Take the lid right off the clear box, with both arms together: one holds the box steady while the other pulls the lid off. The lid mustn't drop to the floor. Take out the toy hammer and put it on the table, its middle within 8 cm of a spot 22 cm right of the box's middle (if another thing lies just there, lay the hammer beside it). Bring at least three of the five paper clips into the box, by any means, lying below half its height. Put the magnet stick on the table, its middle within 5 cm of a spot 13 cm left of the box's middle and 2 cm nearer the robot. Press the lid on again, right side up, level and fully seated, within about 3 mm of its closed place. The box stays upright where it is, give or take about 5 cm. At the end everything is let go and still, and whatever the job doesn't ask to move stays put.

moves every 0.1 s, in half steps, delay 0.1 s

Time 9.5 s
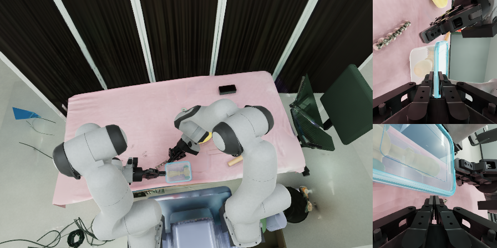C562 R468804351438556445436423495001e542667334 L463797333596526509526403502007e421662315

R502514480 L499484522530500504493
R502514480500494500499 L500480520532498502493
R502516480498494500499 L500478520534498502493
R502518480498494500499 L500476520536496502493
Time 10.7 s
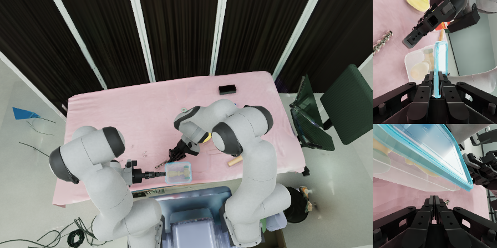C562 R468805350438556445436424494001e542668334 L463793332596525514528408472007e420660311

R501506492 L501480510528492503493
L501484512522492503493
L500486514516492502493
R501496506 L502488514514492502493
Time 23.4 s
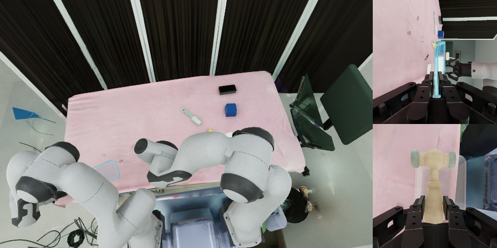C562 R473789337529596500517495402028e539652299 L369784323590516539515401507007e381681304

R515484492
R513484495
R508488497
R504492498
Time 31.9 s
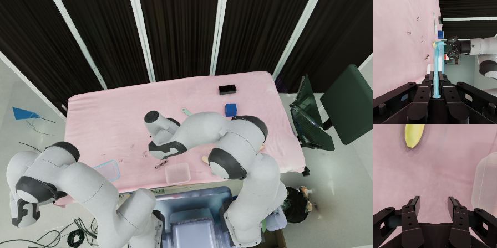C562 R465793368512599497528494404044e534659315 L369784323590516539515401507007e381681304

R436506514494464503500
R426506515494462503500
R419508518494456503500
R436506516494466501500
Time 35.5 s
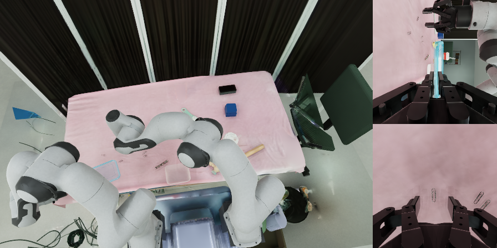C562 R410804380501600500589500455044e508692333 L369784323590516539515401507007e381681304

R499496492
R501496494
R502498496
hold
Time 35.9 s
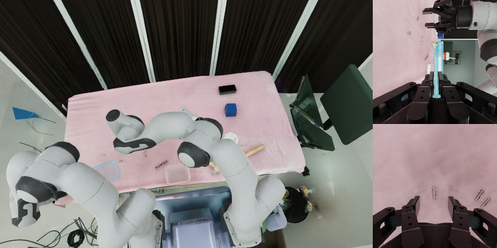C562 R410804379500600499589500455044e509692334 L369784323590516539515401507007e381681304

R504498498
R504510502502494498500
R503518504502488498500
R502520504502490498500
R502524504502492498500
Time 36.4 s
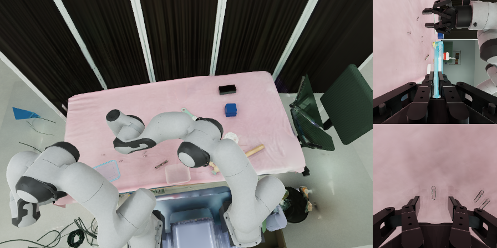C562 R410805379500600499591499458044e508693334 L369784323590516539515401507007e381681304

R499526506
R499522508
R497520510
R495518511
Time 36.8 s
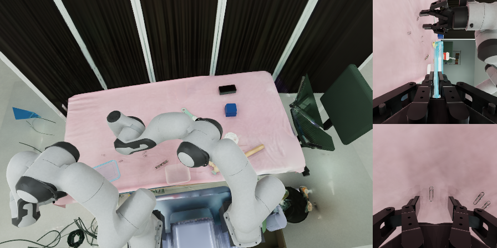C562 R411807378501600497591498459044e508694334 L369784323590516539515401507007e381681304

R494516513506500503500
R492516515506500503500
R492516515506500503500
R490516515508500503500
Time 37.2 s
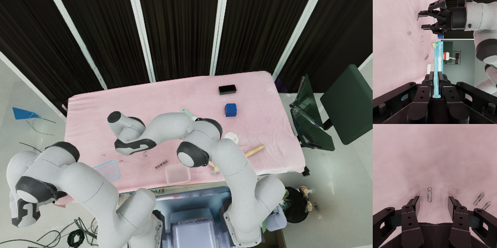C562 R411808378502600497591497459044e508694334 L369784323590516539515401507007e381681304

R490516515508500503500
R490514515508500503500
R490514517508500503500
R490512517508500503500
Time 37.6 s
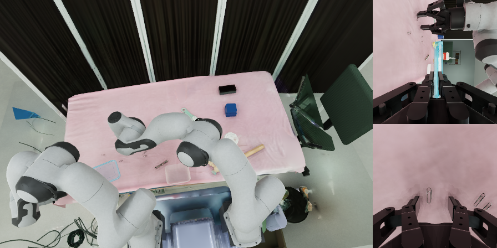C562 R411809378502600497591497459044e508695335 L369784323590516539515401507007e381681304

R490510517508500503500
R490510517508500503500
R490510517508500503460
R492510515508498503460
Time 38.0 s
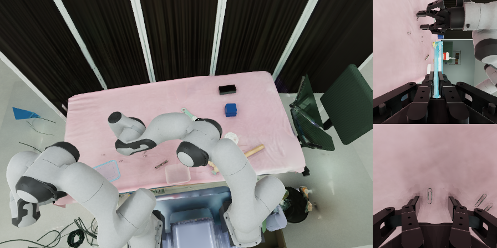C562 R411810379501600497591498459041e508695335 L369784323590516539515401507007e381681304

R493508509506500501460
R496504503504500498469
R500504502502500498479
R500504502502500498488
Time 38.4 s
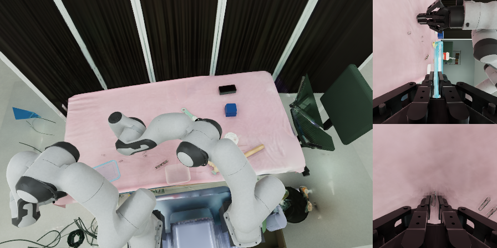C562 R410810380500600499592499460007e508696335 L369784323590516539515401507007e381681304

R500504500502500498493
R500504500502502498493
R500504500502502498493
R500506498
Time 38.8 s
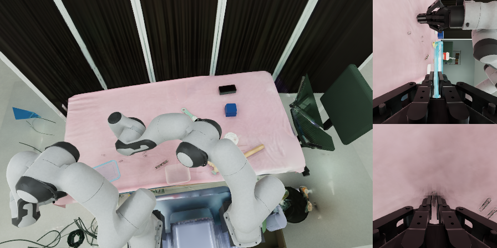C562 R410810380500600500592500460007e507696335 L369784323590516539515401507007e381681304

R502506498
R502506498
R502506498
R502506498
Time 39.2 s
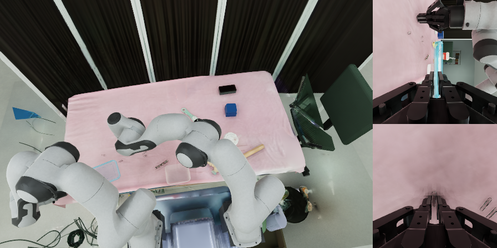C562 R410810380501600500591500459007e507695334 L369784323590516539515401507007e381681304

R502504498
R502504498
R502504498
R502504498
R502504498
R502504498
R502504498
R502504498
R502504498
R502504498
R502504498
R502504498
R507458495
R511412493
R535402478498508496493
R559394463497518494493
R579402447495524489493
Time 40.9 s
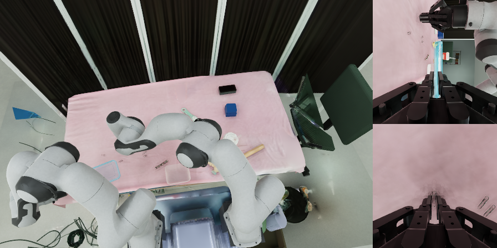C562 R411805380501600502590499456007e508692333 L369784323590516539515401507007e381681304

R597418435493528489493
R607430430492530487493
R614438427492532487493
R596446441493524491493
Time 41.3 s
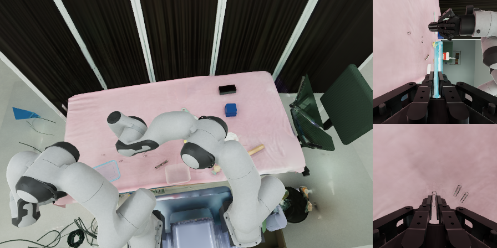C562 R421799373507600499582494444007e513682329 L369784323590516539515401507007e381681304

R596446441495524491493
R598446439495528491493
R605446434495530489493
R587448446497524492493
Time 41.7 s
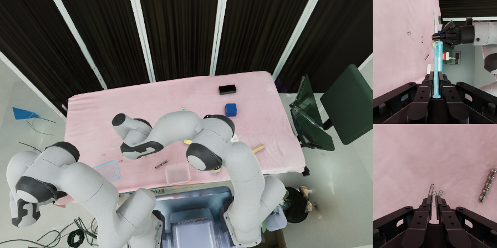C562 R431797367512599496574489434007e518675326 L369784323590516539515401507007e381681304

R591446445497524492493
R594446441495526491493
R604446436495530489493
R589450446495524491493
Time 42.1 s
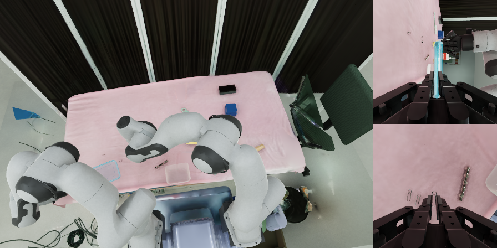C562 R441795361516598494565484425007e522668322 L369784323590516539515401507007e381681304

R591450445497524492493
R594450441497528492493
R603452434495530489493
R587454444497524494493
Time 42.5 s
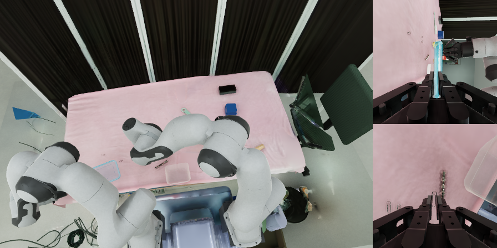C562 R451793354520597490554481418007e527663317 L369784323590516539515401507007e381681304

R589456444497522494493
R594458441497524494493
R602460436497526492493
R587462446497522494493
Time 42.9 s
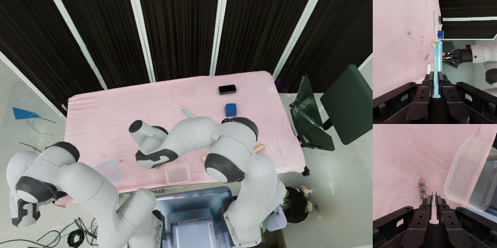C562 R462791348523596487543477413007e531658312 L369784323590516539515401507007e381681304

R589464444499522494493
R592466443499524494493
R600470438497526492493
R585470448499522494493
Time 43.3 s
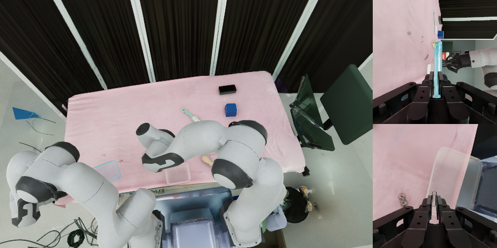C562 R472791342526595483533475409007e536655307 L369784323590516539515401507007e381681304

R574496455498516496493
R563516459498512498493
R553532462498510500493
R538524470500508504493
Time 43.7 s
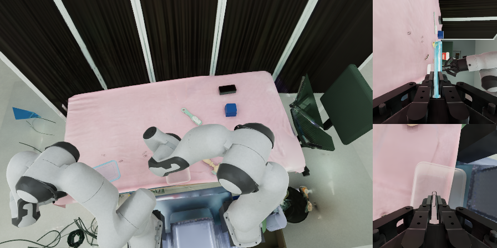C562 R481794337529594481526473407007e538653304 L369784323590516539515401507007e381681304

R527524479500506504493
R516524486500506504493
R511524489500504504493
R509524491
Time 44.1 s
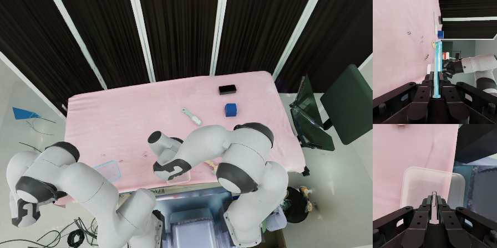C562 R484799335528594480525473407007e538654305 L369784323590516539515401507007e381681304

R509520493
R511516495
R510514497
R510512499
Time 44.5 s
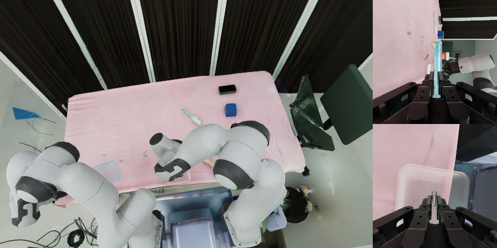C562 R484803334527594479524472407007e536655308 L369784323590516539515401507007e381681304

R510512499
R510506499
R508500499502500502514
R508496499504500502511
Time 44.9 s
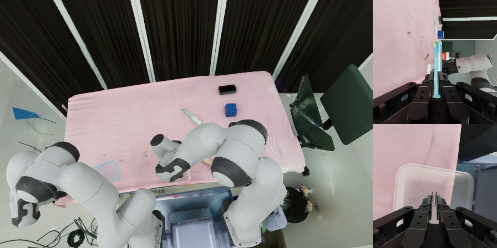C562 R484805333527594479524472407007e535656309 L369784323590516539515401507007e381681304

R508492501504500502511
R508490501
R508490499
R508490499
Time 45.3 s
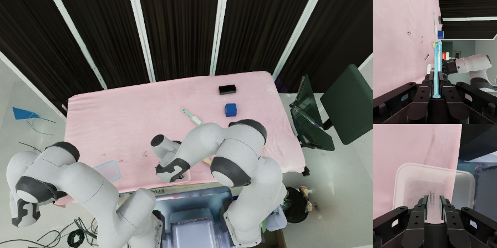C562 R484806333527594479524473407018e535656309 L369784323590516539515401507007e381681304

R508490501
R506488501
R504488500
R502492498
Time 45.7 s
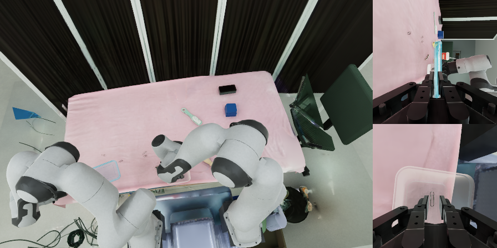C562 R485805334526594480524474406018e536655308 L369784323590516539515401507007e381681304

R500496498
hold
hold
hold
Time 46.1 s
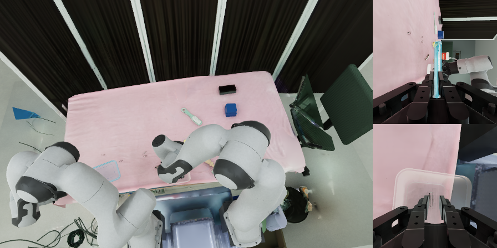C562 R485804334526595481524474406018e536655307 L369784323590516539515401507007e381681304

hold
hold
hold
hold
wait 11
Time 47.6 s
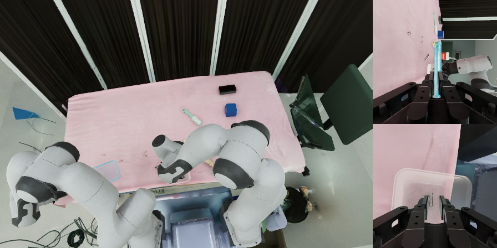C562 R485805333526594481524474406018e536655308 L369784323590516539515401507007e381681304

hold
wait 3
R496452503
R491406507
R476386515498492502526
